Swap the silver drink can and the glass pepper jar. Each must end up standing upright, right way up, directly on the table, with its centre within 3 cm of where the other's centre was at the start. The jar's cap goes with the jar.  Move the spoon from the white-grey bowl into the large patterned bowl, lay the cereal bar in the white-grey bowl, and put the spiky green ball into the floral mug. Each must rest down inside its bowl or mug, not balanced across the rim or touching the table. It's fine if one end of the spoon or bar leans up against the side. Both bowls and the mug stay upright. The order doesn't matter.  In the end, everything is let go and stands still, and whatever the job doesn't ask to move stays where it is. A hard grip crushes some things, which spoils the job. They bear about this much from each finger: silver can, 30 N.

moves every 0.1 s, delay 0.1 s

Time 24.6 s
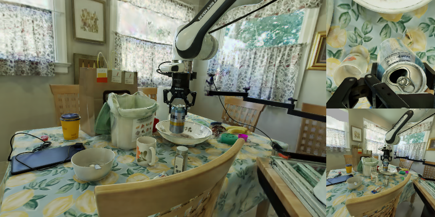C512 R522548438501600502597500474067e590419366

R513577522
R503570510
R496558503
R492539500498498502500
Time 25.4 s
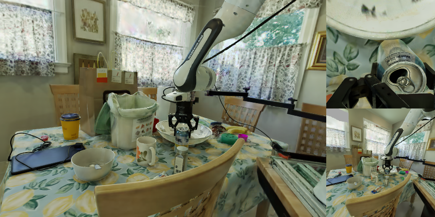C512 R527576444502600501597498474067e578430376

R494505499498499503500
R494504499498499502500
R494503499
R494502499
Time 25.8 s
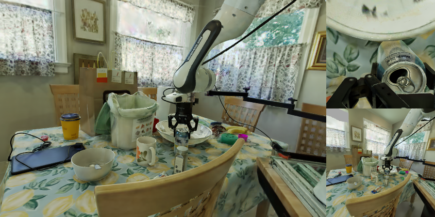C512 R527576444502600501597498474067e578430377

R495502499
R495502498498499502500
R496501499
R497501499
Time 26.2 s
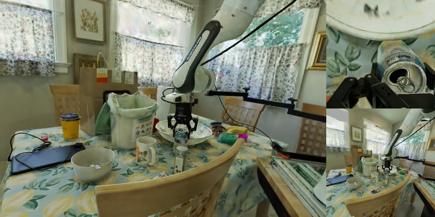C512 R526577444501600500597499475067e577431377

hold
hold
hold
hold
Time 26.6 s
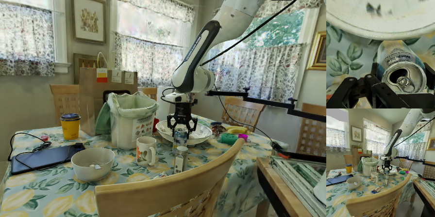C512 R525577444500600500597500475067e577431377

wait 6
R501501499500500500521
R501501499500500500521
R501501499500500500519
R501499501500500500509
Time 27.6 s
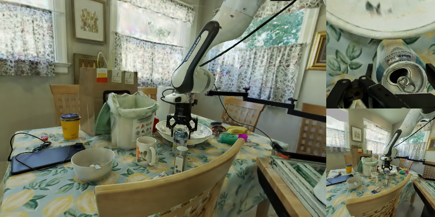C512 R526578443501600499597499475087e577431377

R500497502
R500496502
R500496502
R500496501
R500497501
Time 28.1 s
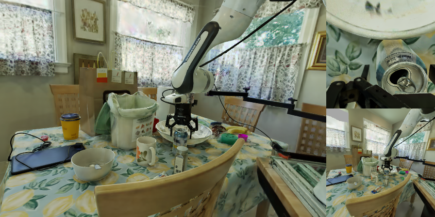C512 R525578444501600499597499475088e577431378

R501497500
R501497499
R501491499
R501485499
R504467497
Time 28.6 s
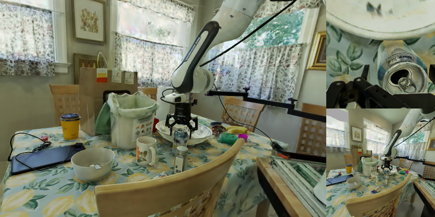C512 R525576444500600499597500475088e578430377

R507451495
R516444487501507500500
R524443479501514499500
R537461466501527499480
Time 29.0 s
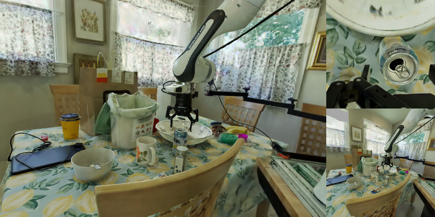C512 R526563444499600499596501471088e584425373

R545479457501537498480
R553501452501544498483
R557515451502547498493
R559523460502548499500
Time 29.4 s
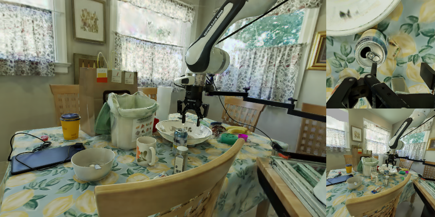C512 R538559433500600497577498436067e594417366

R560525468503548499500
R559525481503549500500
R558523491503549500500
R556523504503550501500
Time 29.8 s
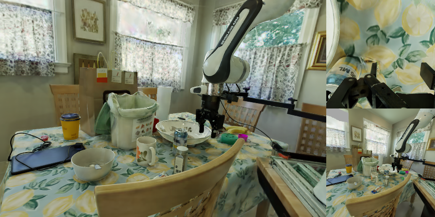C512 R555567427501600498538498408067e598416365

R555523515502550501500
R554524526502550500500
R554526534502550499500
R548528534503544498500
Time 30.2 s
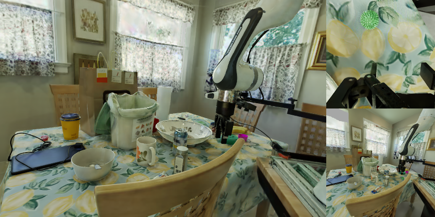C512 R571573431498600497490497401067e598417368

R541529533503539497500
R528527527503526497500
R518526522502515497500
R508520515502507497500
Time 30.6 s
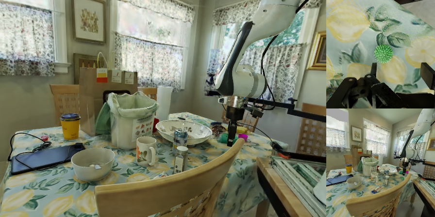C512 R582579437498600498460497408067e595420374

R503514511502503498500
R501509509503502498500
R501506507503501499500
R502504507503501499500
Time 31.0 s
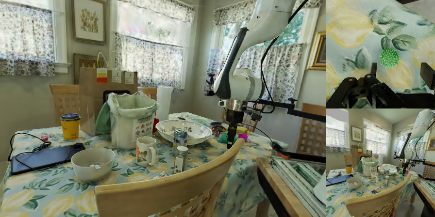C512 R583581439499600498458497410067e593422377

R502504506
R503504505
R502504503
R501503502
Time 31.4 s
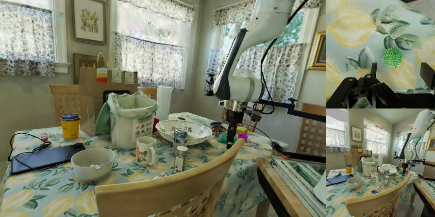C512 R583582440500600500457500410067e593423378

hold
hold
hold
hold
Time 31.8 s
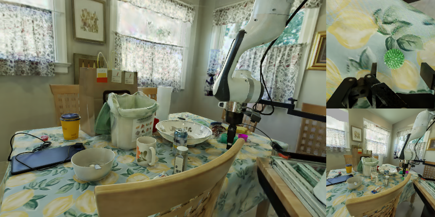C512 R583583440500600500457500410067e592423379

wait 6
R501504500
R502510500
R502520500
R503530501
R503532502
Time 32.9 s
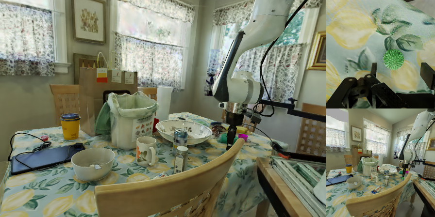C512 R583585440498600500456499410067e592425381

R503530503
R502521504
R500513504
R499507504
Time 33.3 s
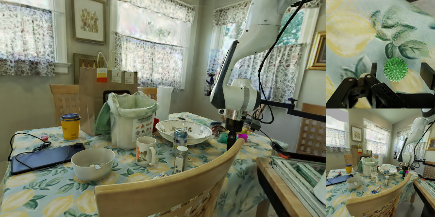C512 R584592439499600500457499410067e590429386

R499503503
R500502503
R501502502
R501502501500500499460
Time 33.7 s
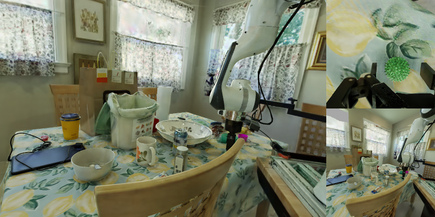C512 R584592440499600500457500410067e590429387

R501502501500500499460
R500502501500500499460
R500501500500500499460
R500500500500500500460
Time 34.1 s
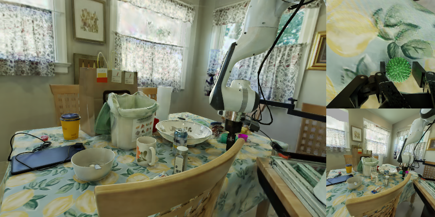C512 R584593440500600500457500410035e589430388

R500500500500500500465
R500500500500500500469
R500500500500500500469
R500500500500500500469
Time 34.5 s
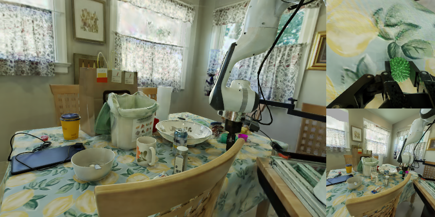C512 R584593440500600500457500410031e589430387

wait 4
R500493499
R500486499
R493466498
R486446495
R464431487499503501490
R445422476498507502490
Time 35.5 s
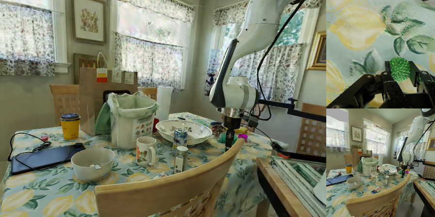C512 R582585445503600502458503410031e589426380

R428430466497513503490
R419442460497518503490
R417458460497520503490
R417470466497521501490
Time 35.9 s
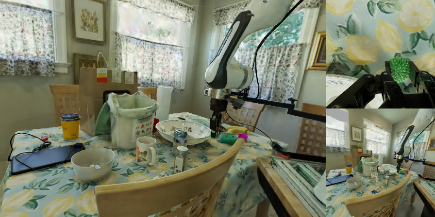C512 R557567438500600502446502416031e593418366

R416478472497520500490
R415482477497519498490
R413486480498519498490
R412489481498520497490
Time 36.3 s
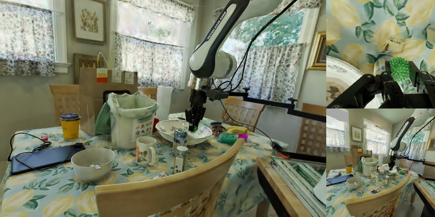C512 R530559430497600501431498428031e589418361

R411493482499522496490
R409496482498524496490
R415502485498520497490
R422507487498516497490
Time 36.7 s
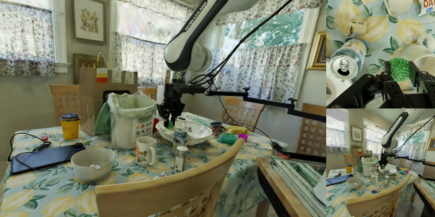C512 R503556424497600501418499443031e578424358

R445514492498510497490
R464518496498507497490
R482514500498504497490
R493508501498503497490
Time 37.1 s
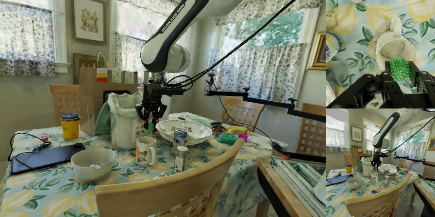C512 R488560422498600502414500449031e569430357

R498502500498503498490
R500498498497503498490
R502497497497502499490
R502497497497502499490
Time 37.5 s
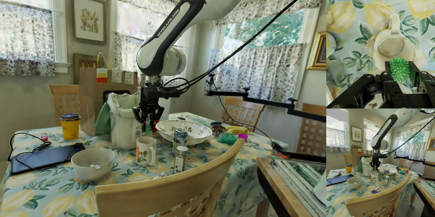C512 R487561422499600502414500449031e566432358

R502498498498502499490
R502499499
hold
hold
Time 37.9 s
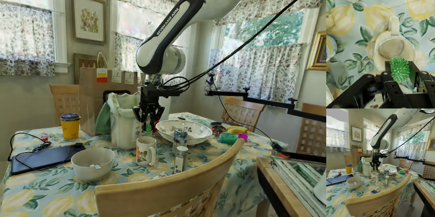C512 R488561422500600500413500451031e566432358

hold
hold
hold
hold
hold
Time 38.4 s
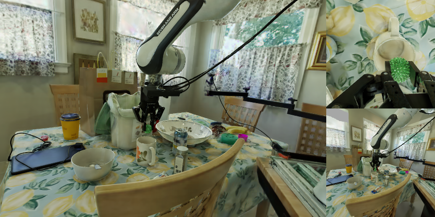C512 R488561422500600500413500451031e566433358

R500505501
R500510501
R500525502
R500539503
R499546504
R498547506
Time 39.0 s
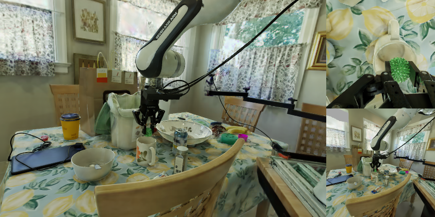C512 R488567421501600498412500452031e564435359

R497541506
R496534507502498501490
R495527507502497501490
R494522507502497502490
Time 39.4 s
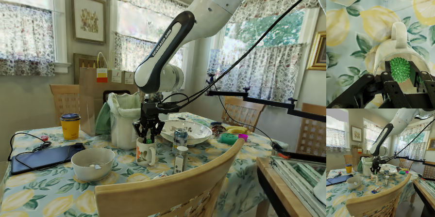C512 R489578421502600499412501453031e560440361

R495515506501497502490
R495510506501498502490
R496506506502498501490
R496504506502498501490
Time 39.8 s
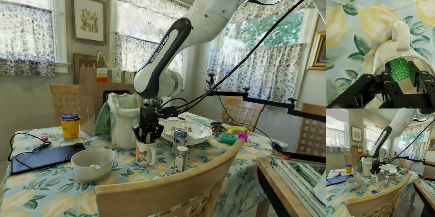C512 R489581421501600498412500453031e559442362

R496503505502497501490
R497504505502497501490
R498504505
R499504503
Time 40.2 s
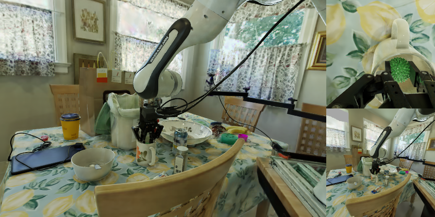C512 R488581422501600499413500451031e558443362

R500502502
hold
hold
hold
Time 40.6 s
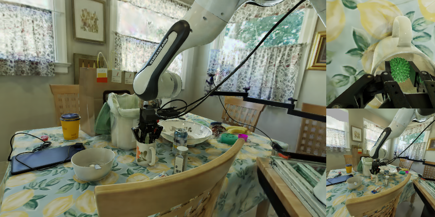C512 R487582422500600500413500450031e558443362

R501499500500501500514
R501499500500501500508
R501499500500500500508
hold
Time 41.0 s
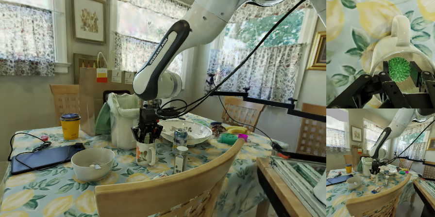C512 R487582422500600500413500450039e558443362

R503500500
R502500499
R502500499
R502500499
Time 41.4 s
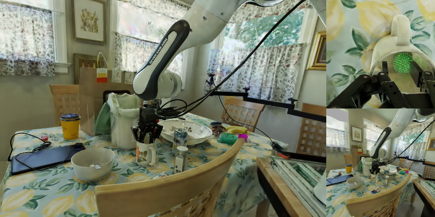C512 R487582422500600500413500450039e558443362

R502500499
R502500499
R502500499
R502494499
R502487499
R502468499
R502450498
R508438493
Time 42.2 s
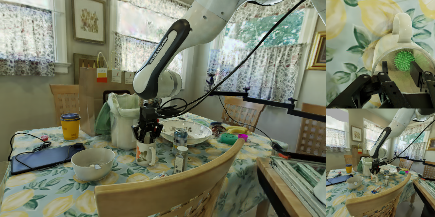C512 R487578424500600501413500450039e560441361

R515432488
R536447477499492500500
R554464467499484499500
R573486457499475499540
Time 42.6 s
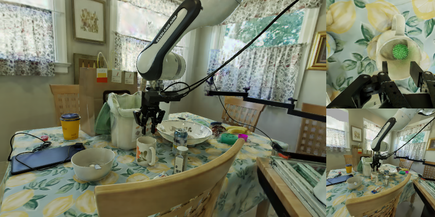C512 R492563421500600500417500445039e568432358

R583501453499470500540
R579509455500470501540
R572511457500472502537
R550508466500480503527
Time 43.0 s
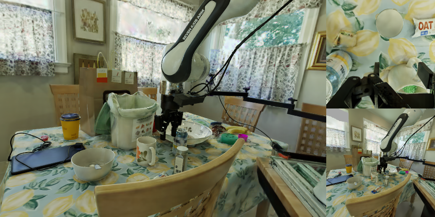C512 R514567411503600500435502424070e578423356

R532505475500488503518
R515499485500494503508
R504495493501497503500
R498492497501498503500
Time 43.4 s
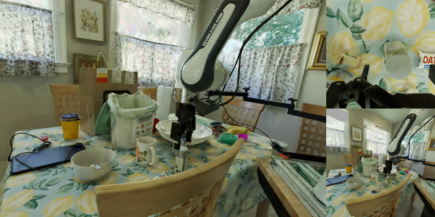C512 R523571404503600499442501418087e583420356

R495491499501499503500
R495491499500499503500
R495491498500499503500
R497492499
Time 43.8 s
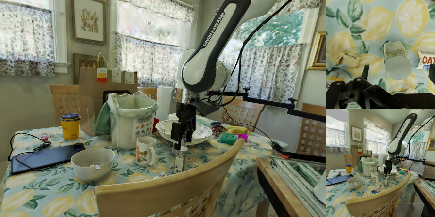C512 R522570404501600500443500418087e584420356

R499494499
R501497500
hold
hold
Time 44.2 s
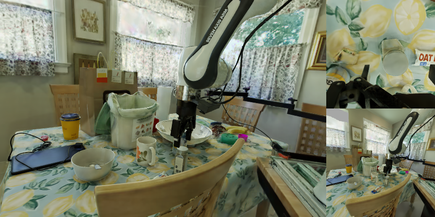C512 R522568404500600499443499418087e585419356

R500502500
R499502500
R499502501
R499502501
R499502501
R499502501
R499502501
R499502501
R500508502
R500515502
R500527502
R500536502
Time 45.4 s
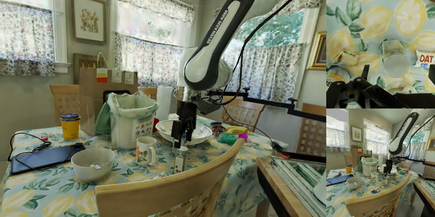C512 R523571404500600500443500417087e584420357

R500535502
R499531502
R496520503
R493510503
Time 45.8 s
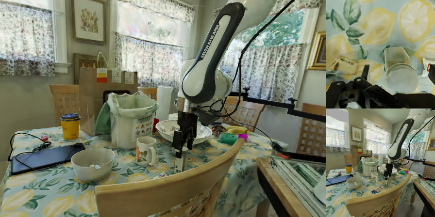C512 R524580404501600500444501417087e578423358

R493504503
R493500503
R494500502499500501460
R495500502499500501460
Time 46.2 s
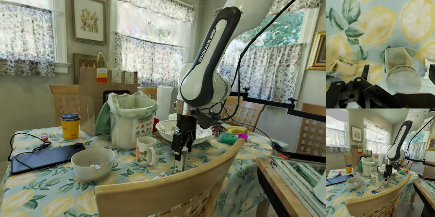C512 R524581404501600500444501417085e576424359

R496501501499500501460
R498501500500500500460
R499502500500500500460
R500501500500500500460
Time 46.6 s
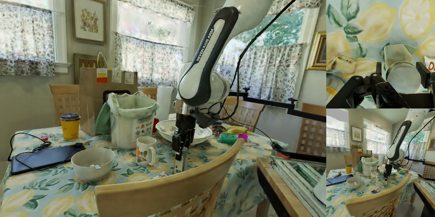C512 R523581404500600500444500417045e576425359

R500501499500500500460
R501501499500500499460
R501501499500500499460
hold
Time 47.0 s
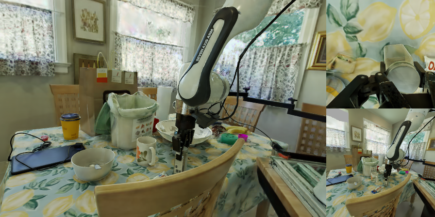C512 R522581404500600500444500417044e576425359

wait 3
R500494499
R500488498
R492473491
R484458484
R467451466500506501490
R454449451500510502490
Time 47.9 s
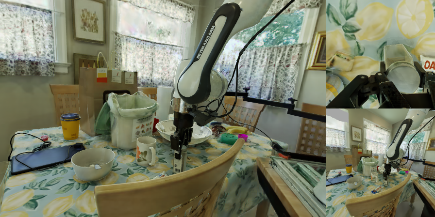C512 R519576401502600500444502417044e577423355

R445460439499514502490
R441472434500515502490
R440485435500516501490
R439494438501515500490
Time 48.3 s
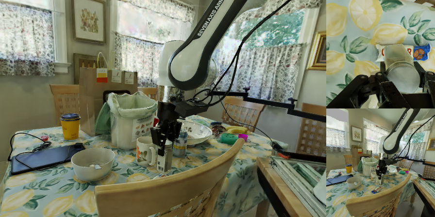C512 R501567382500600499433499425044e578422348

R437503440501517499490
R435508442501518499490
R437514447501515500490
R440518451501512500490
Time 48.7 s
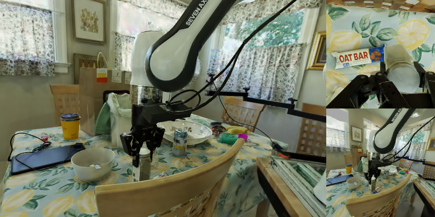C512 R484569362500600500423500436044e571427341

R454522466500509500490
R467523479500506500490
R480520492499504500490
R488516499499503500490
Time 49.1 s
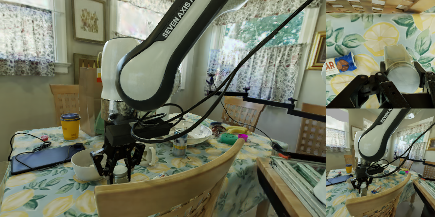C512 R474577353501600501420501440044e562435336

R491509501499503501490
R492503501499503502490
R492499500498503502490
R493499500498503502490
